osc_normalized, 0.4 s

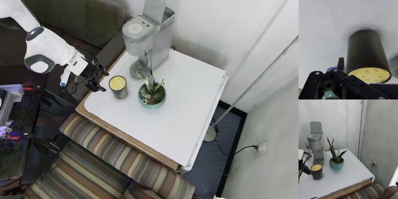R 535 93 102, 51 -7 -86, 13 99 0, 88. Camera 712 -356 778, 4 45 -89, 100 -8 0

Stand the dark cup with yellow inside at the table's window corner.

[0.149, -0.018, -0.211, 0.000, 0.000, 0.000, -1.00]
